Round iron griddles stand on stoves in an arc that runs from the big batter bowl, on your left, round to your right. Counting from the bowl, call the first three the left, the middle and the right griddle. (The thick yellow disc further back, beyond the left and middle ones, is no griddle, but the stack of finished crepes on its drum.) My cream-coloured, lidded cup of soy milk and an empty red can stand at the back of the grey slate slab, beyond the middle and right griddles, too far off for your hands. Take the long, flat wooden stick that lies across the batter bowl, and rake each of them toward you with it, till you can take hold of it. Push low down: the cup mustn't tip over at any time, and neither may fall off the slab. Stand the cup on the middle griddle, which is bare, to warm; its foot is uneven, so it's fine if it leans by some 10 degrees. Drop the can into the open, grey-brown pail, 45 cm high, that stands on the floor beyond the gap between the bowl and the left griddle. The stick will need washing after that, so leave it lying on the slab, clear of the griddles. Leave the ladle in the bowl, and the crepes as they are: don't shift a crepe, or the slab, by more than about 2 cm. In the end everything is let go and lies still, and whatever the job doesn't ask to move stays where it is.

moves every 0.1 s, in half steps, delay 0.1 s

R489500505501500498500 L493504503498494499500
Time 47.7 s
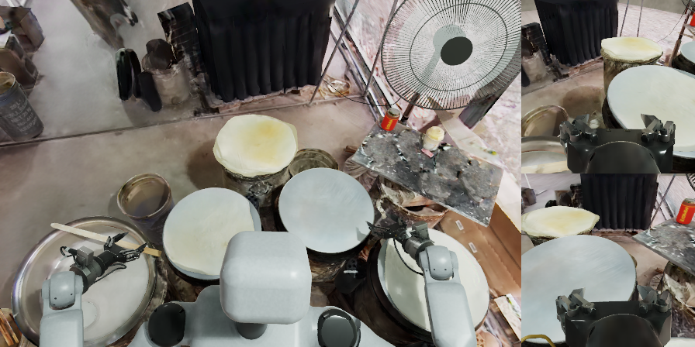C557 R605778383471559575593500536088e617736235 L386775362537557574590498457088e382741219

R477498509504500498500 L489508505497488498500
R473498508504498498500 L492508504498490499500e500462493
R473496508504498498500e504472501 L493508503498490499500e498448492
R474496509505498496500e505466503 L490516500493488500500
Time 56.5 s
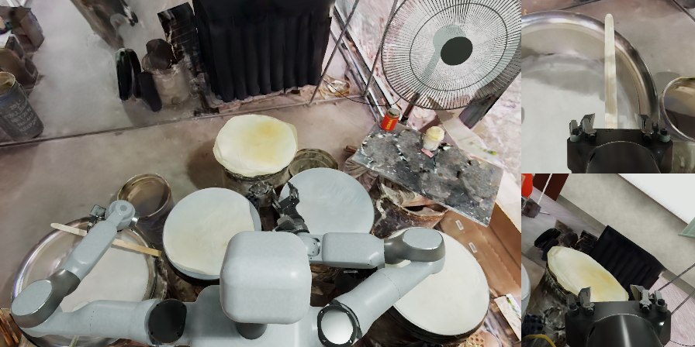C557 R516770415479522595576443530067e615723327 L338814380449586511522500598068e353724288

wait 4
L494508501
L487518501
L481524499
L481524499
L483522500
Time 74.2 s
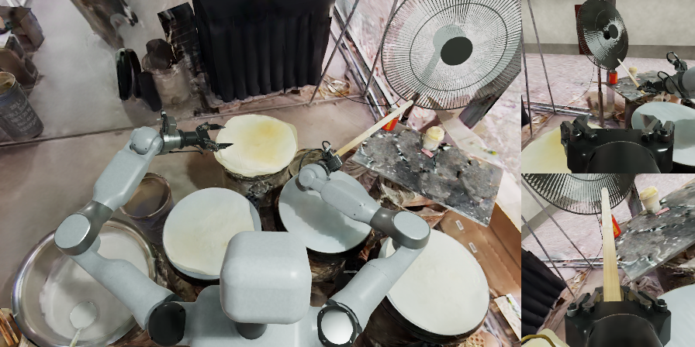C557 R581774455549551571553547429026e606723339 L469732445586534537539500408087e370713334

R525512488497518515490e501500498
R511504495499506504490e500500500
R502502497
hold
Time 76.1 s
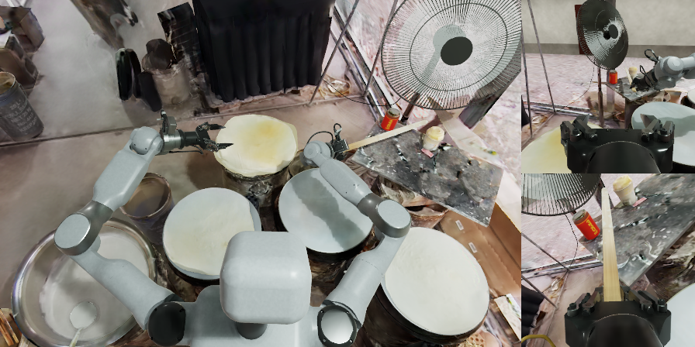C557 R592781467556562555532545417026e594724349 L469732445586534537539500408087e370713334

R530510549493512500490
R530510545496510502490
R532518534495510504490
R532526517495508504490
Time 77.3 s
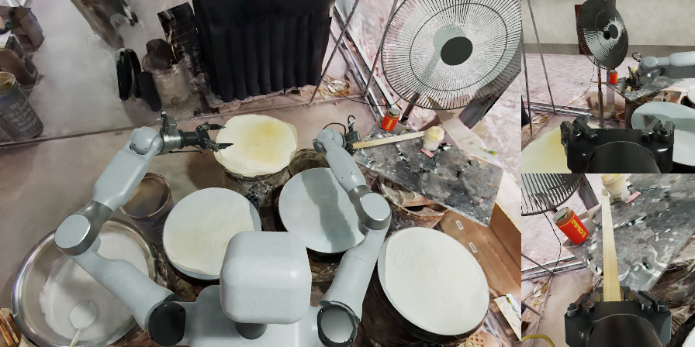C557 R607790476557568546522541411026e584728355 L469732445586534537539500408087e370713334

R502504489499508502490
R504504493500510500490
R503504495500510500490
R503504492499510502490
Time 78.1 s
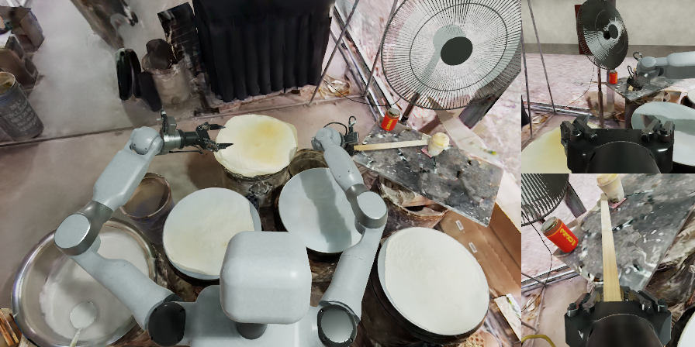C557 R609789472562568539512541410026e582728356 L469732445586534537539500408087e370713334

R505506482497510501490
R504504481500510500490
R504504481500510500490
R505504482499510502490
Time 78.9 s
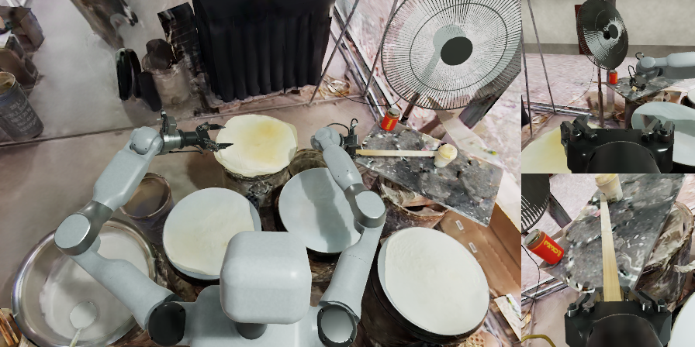C557 R611790466566569531500541409026e581728357 L469732445586534537539500408087e370713334

R501502481499510502490
R501502481499510502490
R502502479500512500490
R503502478500512500490
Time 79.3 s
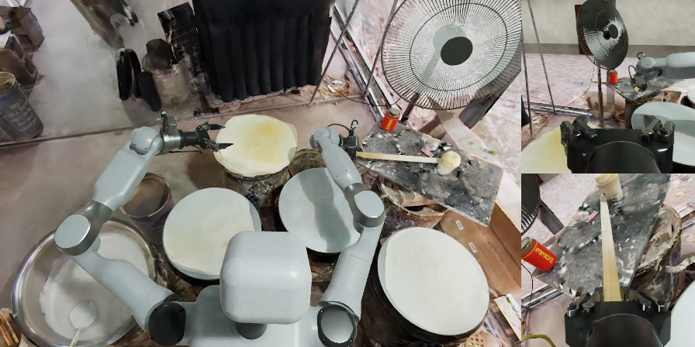C557 R612790462568569526493541409026e580727357 L469732445586534537539500408087e370713334

R500502478499510502490
R489490488500504500490
R479480498498498499490
R455462513499484497490
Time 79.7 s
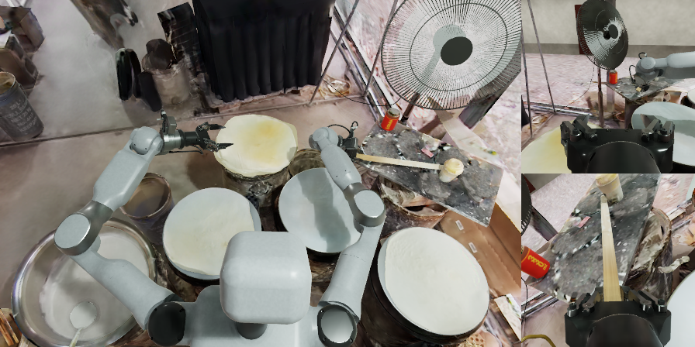C557 R611789459570568522489541409026e580726357 L469732445586534537539500408087e370713334

R435448524501474496490e508458496
R419440530500470493490e502454497
R418436531502470489490
R411442531501468491490
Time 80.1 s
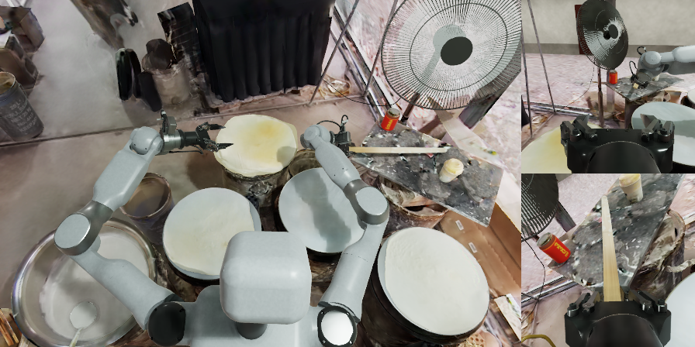C557 R600779464568565533505541409026e581719357 L469732445586534537539500408087e370713334

R408446532501468491490
R417462530502474494490
R420480528501478496490
R434490523499484497490
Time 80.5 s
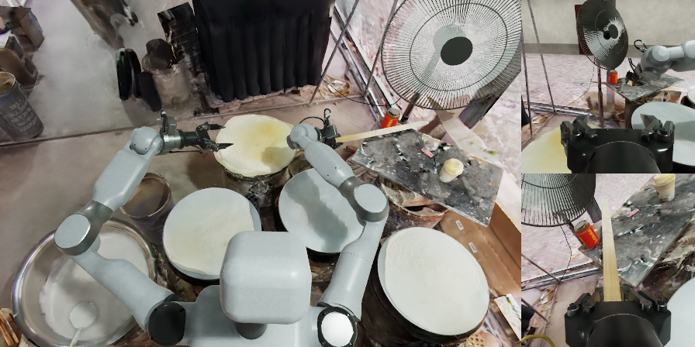C557 R584770470563562547525541412026e579715357 L469732445586534537539500408087e370713334

R434494523501484498490e472488510
R432500526502484501490e470490511
R434502525501486498490
R438504523501486498490
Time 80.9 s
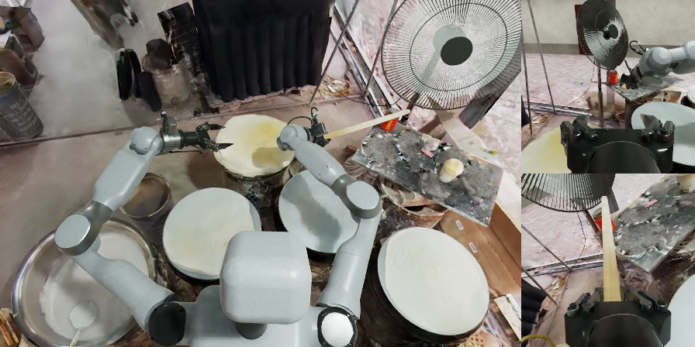C557 R571769475558561554535541416026e574714359 L469732445586534537539500408087e370713334

R447506517498488499490
R458508512498492499490
R461504512500492500490
R469506510500494500490
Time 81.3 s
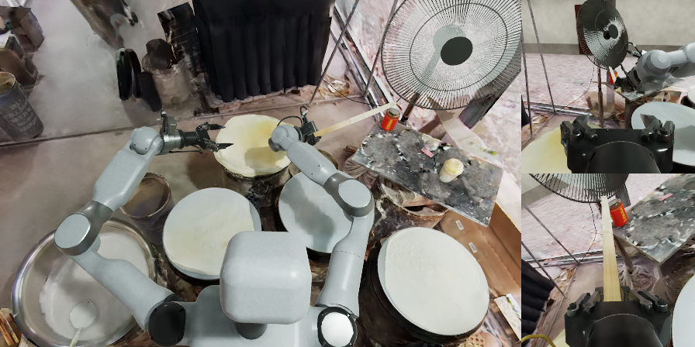C557 R561769478555560558542541419026e569714361 L469732445586534537539500408087e370713334

R482506505
R482506505499496502490
R482504505
R481504504500496500490
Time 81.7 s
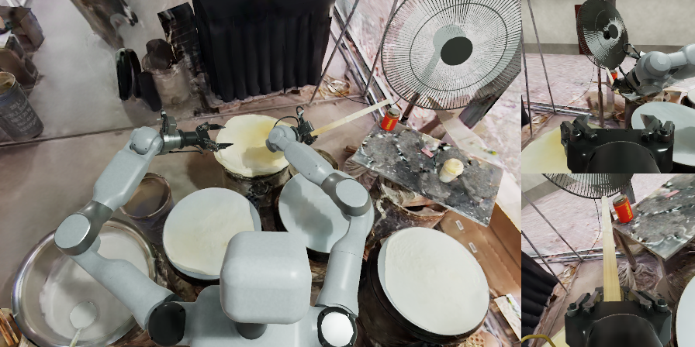C557 R558770480553560560544541420026e567714362 L469732445586534537539500408087e370713334

R479506505
R479506505
R479504505500496500490
R486504503
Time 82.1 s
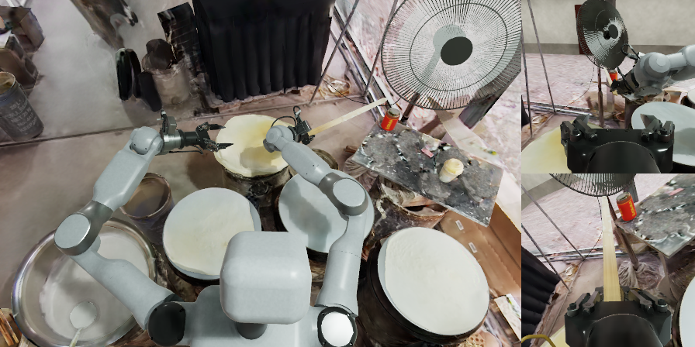C557 R555770481552560561546541421026e566715362 L469732445586534537539500408087e370713334

R493504500
R498504499
R498504499
hold
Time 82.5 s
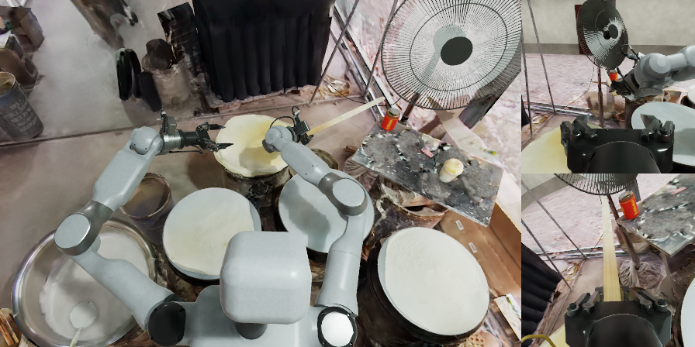C557 R554770481552560562547541421026e565715362 L469732445586534537539500408087e370713334

hold
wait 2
R505510503
R508518506499502502490
R520534509
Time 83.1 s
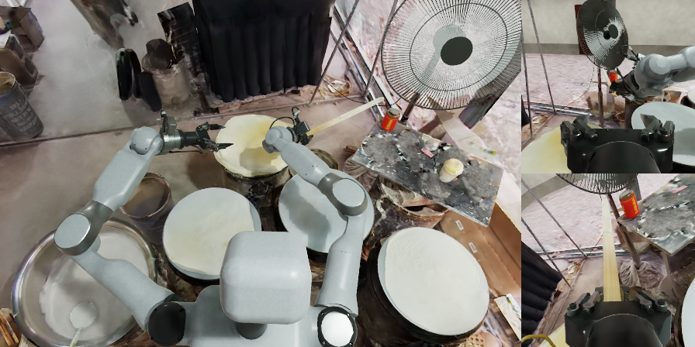C557 R554771482551560562547541421026e565716362 L469732445586534537539500408087e370713334

R523542513
R523550513499504502490
R527550514
R527542514498502503490
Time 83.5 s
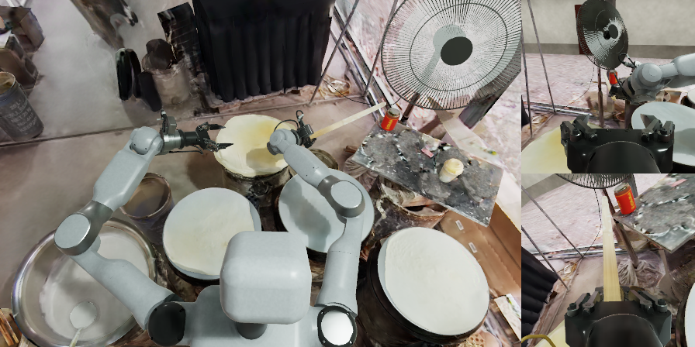C557 R559780484552561560545541421026e565721363 L469732445586534537539500408087e370713334

R527536511497502505490
R528526512
R529526510497502505490e500528500
R525524505497502505490e507524497
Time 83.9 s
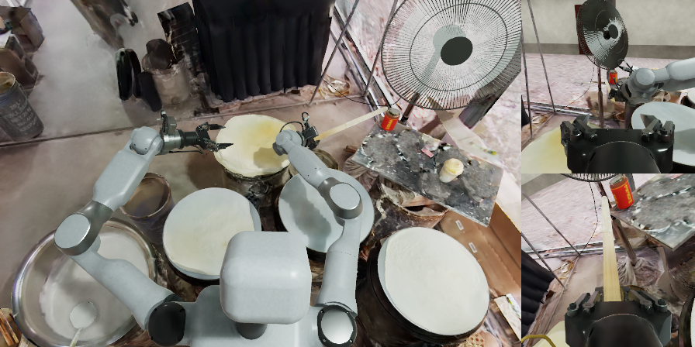C557 R564787487550563559544541420026e565725363 L469732445586534537539500408087e370713334

R529520500
R526512491
R520506482499502502490
R512502482499504502490
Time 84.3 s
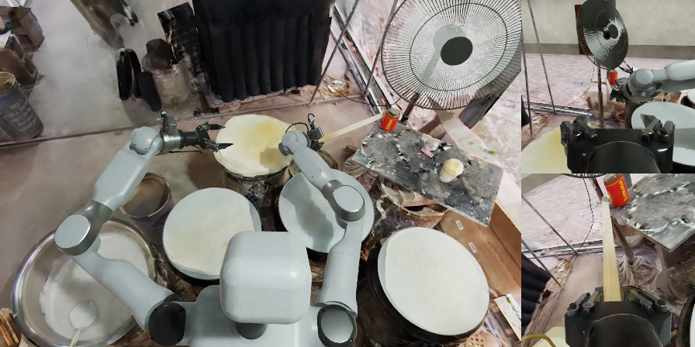C557 R569790486550564558542541419026e567728362 L469732445586534537539500408087e370713334

R506498487499506502490
R506496495500510500490
R507494500500512500490
R505496496500512500490
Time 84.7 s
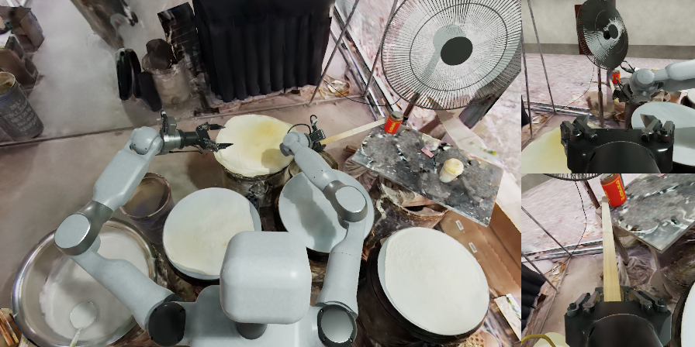C557 R571790484552565555537540416026e568728362 L469732445586534537539500408087e370713334

R512498489500512500490
R516500484500512500490
R513500480500512500490
R511498481500512500490
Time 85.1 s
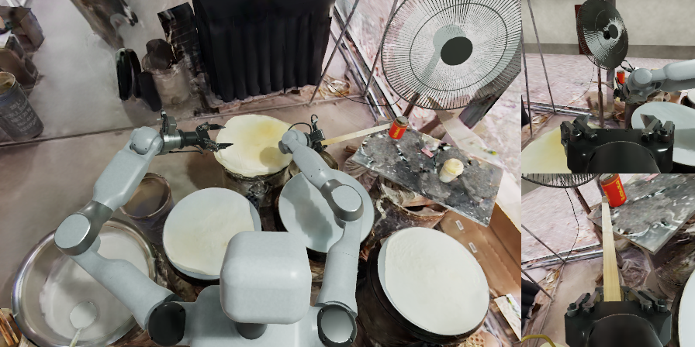C557 R573790482557565550530541414026e565728363 L469732445586534537539500408087e370713334

R510498485500512500490
R512496486501512498490
R511496483501512498490
R511496481498510499490
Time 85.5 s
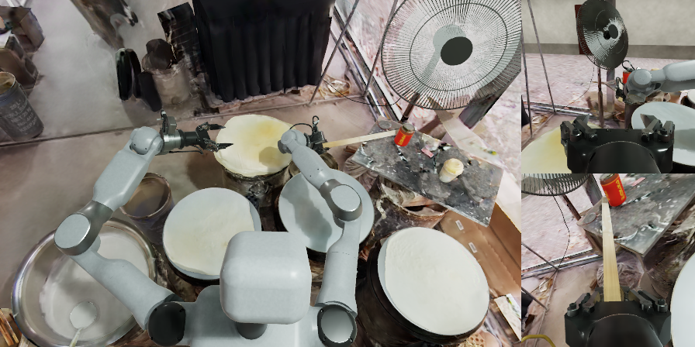C557 R576791478561565546523541412026e565728363 L469732445586534537539500408087e370713334

R509496480498510499490
R508494481501512498490
R508494484501512498490
R507494483500510500490
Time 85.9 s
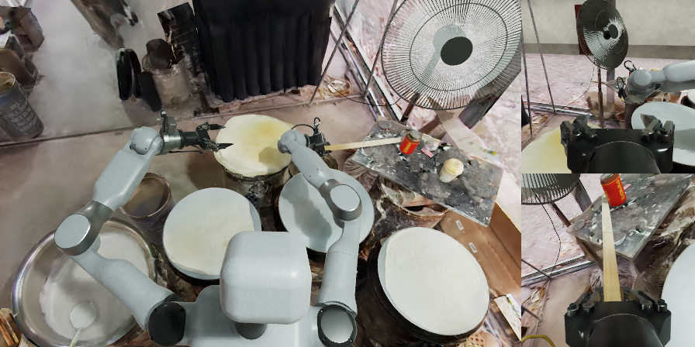C557 R578791474564565540516540410026e565727363 L469732445586534537539500408087e370713334

R510494482500510500490
R511494481500512500490
R510496478500512500490
R511494481501510498490
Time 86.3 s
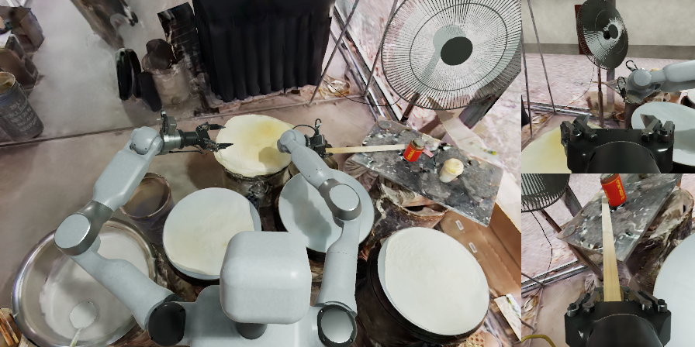C557 R580791470567566535508540409026e564727363 L469732445586534537539500408087e370713334

R511494483501508498490
R529498493499502497490
R542500499499496497490
R557502502499492497490
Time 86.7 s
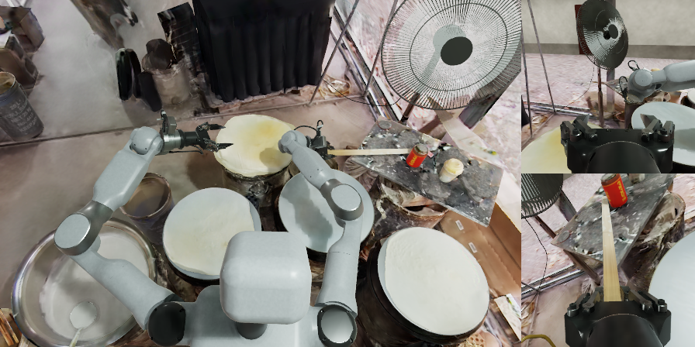C557 R583791467569565533506540409026e567727362 L469732445586534537539500408087e370713334

R561506503498488496490
R564510502497490498490
R562512501497492498490
R562512501498492499490
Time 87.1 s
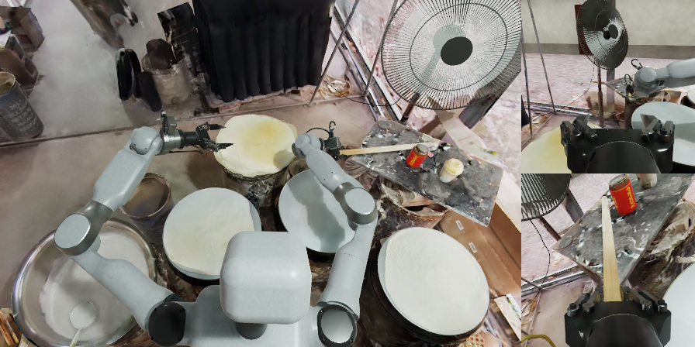C557 R596792468568564537514538409026e576727359 L469732445586534537539500408087e370713334

R557512502498494499490
R537510499
R526510501500498500490
R528510502501496498490
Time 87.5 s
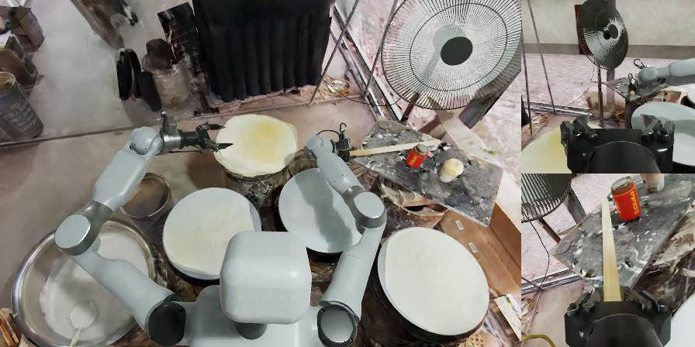C557 R606794469567563539517538409026e582728356 L469732445586534537539500408087e370713334

R532512500
R517508500
R512508501
R513510502
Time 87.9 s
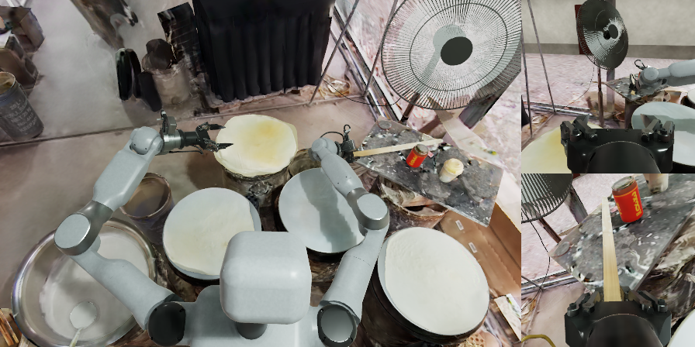C557 R610795469567563540519538409026e584729355 L469732445586534537539500408087e370713334

R514512500
R512512501498500499490
R507508500
R506508502
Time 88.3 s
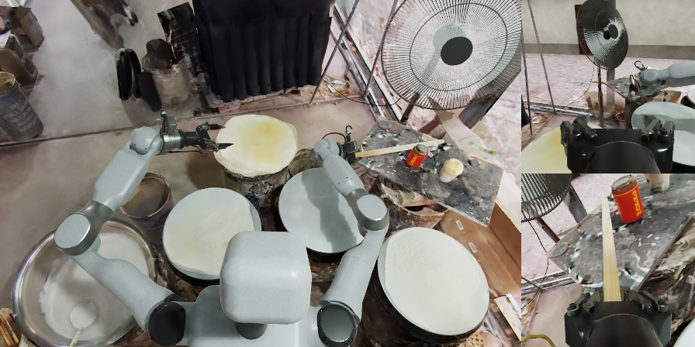C557 R613797469567563540519537409026e584730355 L469732445586534537539500408087e370713334

R505510503
R504508501
hold
hold
